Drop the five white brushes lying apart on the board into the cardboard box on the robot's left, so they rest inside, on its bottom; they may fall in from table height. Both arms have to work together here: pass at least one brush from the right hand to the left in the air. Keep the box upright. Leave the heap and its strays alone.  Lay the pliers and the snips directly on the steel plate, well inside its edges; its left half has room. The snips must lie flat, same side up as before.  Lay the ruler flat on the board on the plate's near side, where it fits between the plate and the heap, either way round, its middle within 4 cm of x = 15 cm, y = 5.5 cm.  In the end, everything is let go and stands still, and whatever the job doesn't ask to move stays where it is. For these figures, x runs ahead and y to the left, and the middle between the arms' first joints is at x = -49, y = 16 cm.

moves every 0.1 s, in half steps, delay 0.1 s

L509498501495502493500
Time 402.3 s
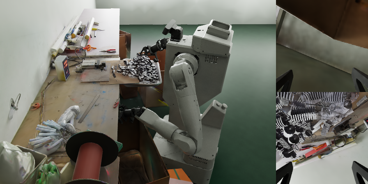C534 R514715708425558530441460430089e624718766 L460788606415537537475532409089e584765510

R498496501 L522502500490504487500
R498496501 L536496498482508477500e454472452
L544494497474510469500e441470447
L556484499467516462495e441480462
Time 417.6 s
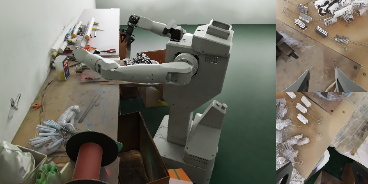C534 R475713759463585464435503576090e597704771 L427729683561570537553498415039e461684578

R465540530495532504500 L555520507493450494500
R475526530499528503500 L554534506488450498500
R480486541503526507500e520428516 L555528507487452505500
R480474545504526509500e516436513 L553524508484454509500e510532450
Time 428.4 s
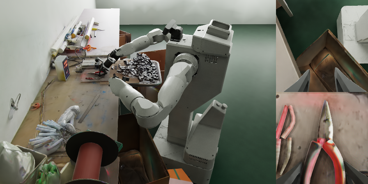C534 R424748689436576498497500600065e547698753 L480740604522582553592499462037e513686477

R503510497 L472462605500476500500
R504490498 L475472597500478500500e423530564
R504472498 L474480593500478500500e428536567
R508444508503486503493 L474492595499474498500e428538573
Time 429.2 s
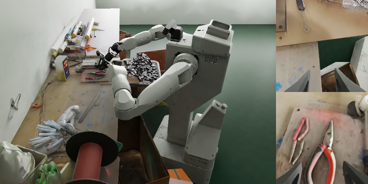C534 R425732690431571486475495597061e552690758 L469732641503581558600500495037e485694502

R523468551514460514500 L472502583498478501500e442472578
R523468551514458512494 L465498593500478504500e441486587
R523466551515456509494e547484524 L474502599502482504500
R525458565516458502493e541484520 L482510592502484499500
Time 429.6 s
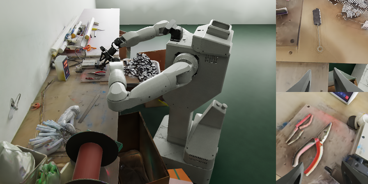C534 R430727698433568470446483582055e563683765 L461734655492582557599501512034e475692516

R528462577518460497500 L486520582501482497500
R538484592522466480493 L482520572499482498500e466484575
R537474599524474475495e510472504 L488514570501486497500e469470571
R531464595525484470492e497480497 L485500552501490502500e475464554
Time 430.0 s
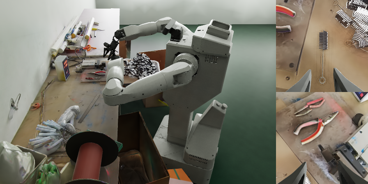C534 R438722712450578461422480560046e568677767 L459739670487582555597499524034e468694531

R536482587523490462495 L483484542502494506500
R541510583524494458494 L494490518
R532496573523492462500e470480486 L496498502
R520484554519494473500e473500487 L497504497e499484498
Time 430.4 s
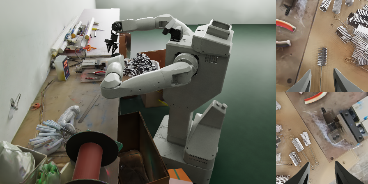C534 R447720730477593472413493549037e566671766 L457737677484581556596501527034e465689539

R511490541512498482500 L497502497e499480498
R513512527506498484500 L497498497
R511512517504498490500 L494486502
R502502506e493518499
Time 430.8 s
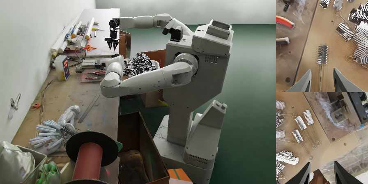C534 R450718738490597480411500546036e562669764 L457738677484582555596500527034e465688538

Re496520500 L499506498
R499506498 L499506498
R505520502
R504514500
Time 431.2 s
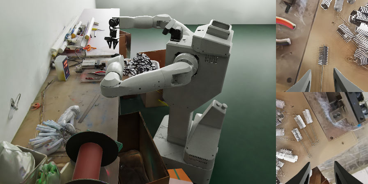C534 R449716738490598481411499545036e561671764 L457738677484582555596500528034e465688538

hold
hold
hold
hold
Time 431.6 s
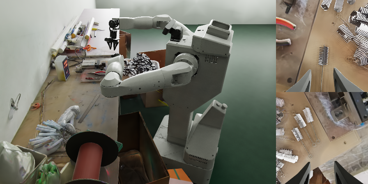C534 R449718738491598481411500545036e561671764 L457738677484582555596500528034e465688538

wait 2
L499510503500502500500
L499520507500506500500
L495536513500508500500
L494544518500510500500
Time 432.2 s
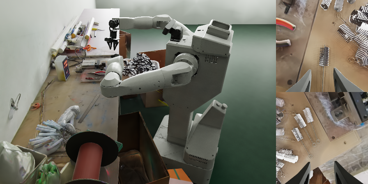C534 R449718738491598481411500545036e561671764 L456739677485581556597500526034e465688538

Re498516501 L500544522499506498500
Re498516501 L502536521
R502508504 L501524519
R504510505 L500518515
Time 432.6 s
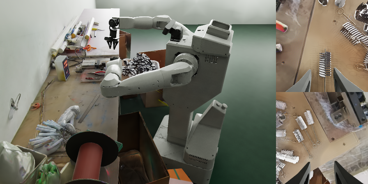C534 R449716738490598480411500545036e561673764 L455747681488582557597499522034e464691542

L500514511
R497494499 L501510508
R506498493506498504500 L503508503500502500477e502516504
R514502486513494505500 L501504502501502502477e503514501
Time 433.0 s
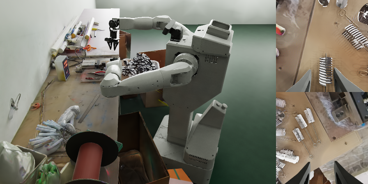C534 R450718738491598480411501545036e561673764 L455749683487581557597499522034e464692544

R528508473518484508500 L502504499500500500488
R534514467524478510500 L502502499498500501494
R541534459524470505500e524520512 L504484488498502501494
R545554457524462501500e516532508 L507468475498502501494
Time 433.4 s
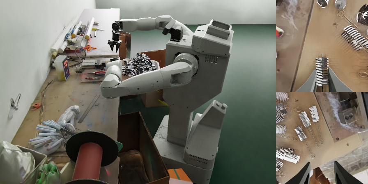C534 R455720733486599494407489534036e566674766 L455749683488581557598500522017e464693543

R539580462514462488500 L521448450498506496504
R534598473506466478500 L520430427499508492500
R514574488501476482500 L526428407497516488500
R507548491498484486500e481536491 L533436397496522484500
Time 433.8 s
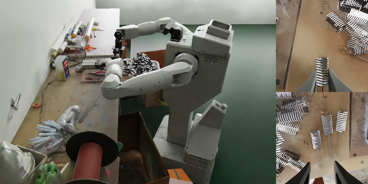C534 R462735727494600500401495509036e566678766 L462741673497583556599494514017e467689534

R502526495500490489500e486530493 L538454393496524486500
R498518496500494496500 L537466396497522488500
R505520496 L536486399497522493500
R503508497 L534496404500522496500
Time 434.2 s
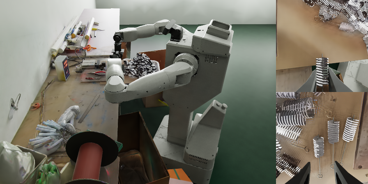C534 R462739726500600500400500503036e563683765 L471732653516584553599484495017e474682517

R500502500 L534506410503520501500
L533510413503520503500
L536516414504520505500e564526424
L531516418507520506500e569534426
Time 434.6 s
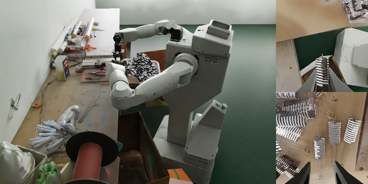C534 R462740726500600500400500503036e563683765 L479734635525583549596483479017e484682502

L538528413508522508500e576534423
L544546404503520503500
L539542412504518505500
L532532422508518508500
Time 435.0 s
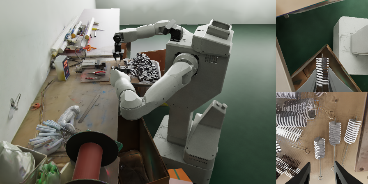C534 R462740726500600500400500502036e563683765 L486740619529583548592489464017e497686488

L531526424508518508500
L532528422505516507500
L534532421505516507500
L535532423505518507500
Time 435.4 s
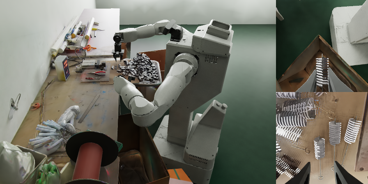C534 R462740726500600500400500502036e563683765 L492745605531582548587497450017e512686478

L525524440504514505500
L519516457503508503500
L509508481
L506502493e504486498
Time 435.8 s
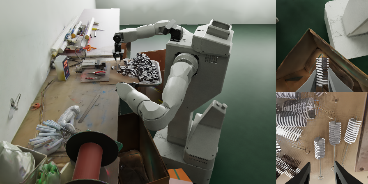C534 R462740726500600500400500502036e563683765 L496749594532582548582501443017e524686471

Le496486502
L504502500e496488502
L508508499
L510508498
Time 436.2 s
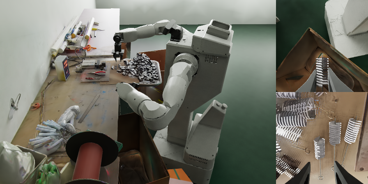C534 R462740726500600500400500502036e563683765 L497750593532582547582501443017e525685471

hold
L497494503
hold
hold
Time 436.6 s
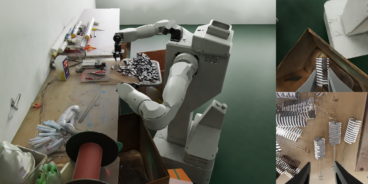C534 R462740726500600500400500502036e563683765 L497750593532582547582501443017e525685471

hold
hold
hold
hold
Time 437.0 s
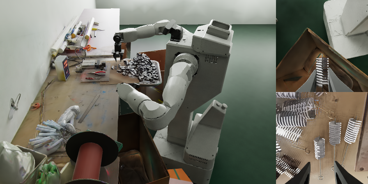C534 R462740726500600500400500502036e563683765 L497750593532582547582500443017e525685471

hold
R505516507500498500500 L500500500500500500521
R507532512500496500500 L498500501500500500521
R507546512 L492486512502498499514
R509552511499498498500 L487470525504494498500
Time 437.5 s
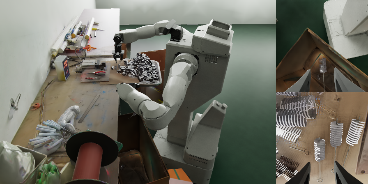C534 R463743727500600500400500500036e564684765 L497750593533582548582500443036e524685471

R505540507 L473442546509490496500
R502526504e504528498 L464422560512486497500
R498516501e504524498 L455408575514482498500
R502514499 L455404579516482496500
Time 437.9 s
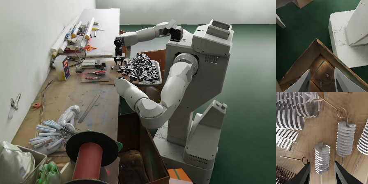C534 R463750728500600500400500499036e565688765 L493737603531577556587501450036e519685474

R504514500499500498476 L452408587516482496500
R500502500500500500476 L446412594516482496500
R498500501501500502488 L447424602517482495500
L447432607517482493500
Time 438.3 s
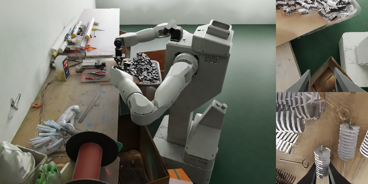C534 R464751728501600499400501499017e565690765 L483719621525568569593503463036e506685482

R498480501501500502495 L444446610515482494500e416532574
R498460501500500500495 L442454615515484494500e415540583
R498422501492502501505 L437468626518480490500e415548594
R496392500484502504500 L432486634516478487500e415550602
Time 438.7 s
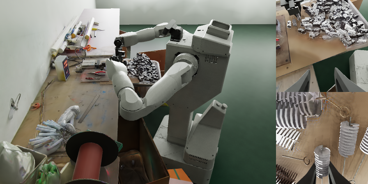C534 R464748728502600499400502499017e565689765 L473706640518559579597505474036e492688494

R496372495467504505500 L448490621513484490500e425540596
R497374488454508504500 L459488599512488493500e443530582
R500408459450510504500 L476492562507494495500
R502442428451508503500 L489496531
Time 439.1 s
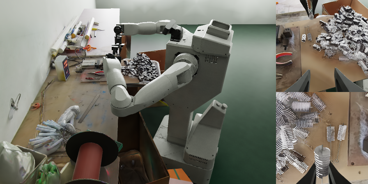C534 R462723724497596474400498503017e567685767 L464704660513550585599501485036e481694508

R506482389451504501500 L492498508
R505502366448504500500e498540496 L494500500
R506506359448504500500e497550493 L495502498
R505502361451504501500 L497502497
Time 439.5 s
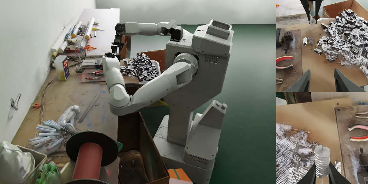C534 R462716703493580441400498509017e568690767 L463704662513550586599501485036e479695511

R504500375453504502500 L497502497
R507506387459502500500
R507508413469500498500
R505504435476500499500e491550484 Le500488496
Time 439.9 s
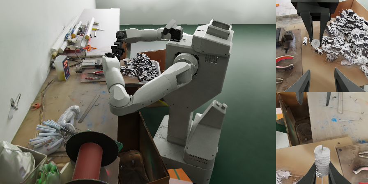C534 R462716680489559420401499513017e567701764 L462704662513550586599500485036e479695511

R502500458485500500500e495538487 Le500486496
R503498471489500500500 L500496500
R504502483 L498492501
R503498492
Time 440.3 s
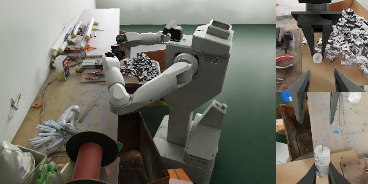C534 R462716672489551415401500513017e566707762 L463704663513550585599500485036e478694511

R501496497
R501496497
hold
hold
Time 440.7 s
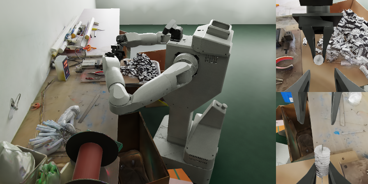C534 R463716672489550414401500513017e566707762 L463703663513550586599500485036e478694511

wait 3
L498516512
L495528524502498499500
L497536536
L505540543
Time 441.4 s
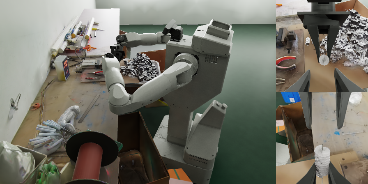C534 R463716671489550414401500513017e566707762 L461705663511549586599501487036e478694512

L509530537
L508516529
L505508517500502500474
L503506512500500500474
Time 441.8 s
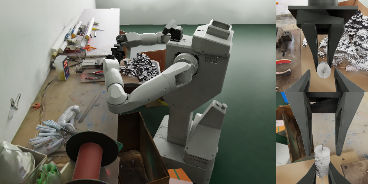C534 R463716671489550414401500513017e566707762 L462711670512549586599500486031e475697517

L502504506500500500485
L500502506501500502494
L500500504501500502494
L502500504501500502494
L500500504501500502504
L500500504
L502500504
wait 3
R501498497499500498520
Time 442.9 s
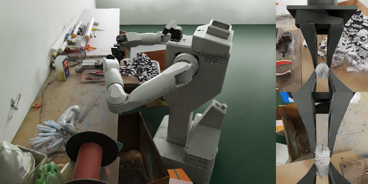C534 R462716672488550414401500514017e566707762 L462711671512549586599501486017e475698518

R501498497499500498520
R499500498500500500513
R493502505
R494502507
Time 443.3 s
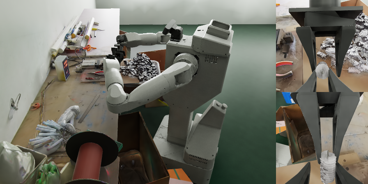C534 R463715671490549414401501512036e566707762 L461711672510549587599502487017e475698518

R495502504
R497502503
R499490518
R501482534
R495486567513502499500 L509502485496504500500
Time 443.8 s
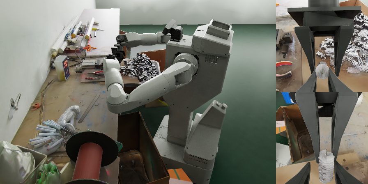C534 R464715672490550414401501512036e566706762 L462711672511549586599502486017e475698518

R484488593524504501500 L519506468494506500500
R469500608538506502500 L533512439489510505500
R463514609546506501500 L541516416486514508500
R459520606551504498500 L547524398482516510500
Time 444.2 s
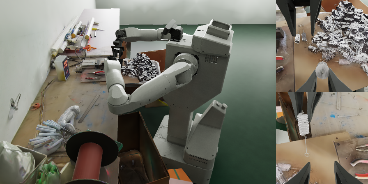C534 R460716690489565425401499514036e567699765 L468714664517554583598501479017e478696513

R459518599549504497500 L552532392482518510500
R461516588549504497500e468460491 L556546390480518508500
R466522579549502497500 L551554394480518508500
R473536561547500493500 L550564401482520508500
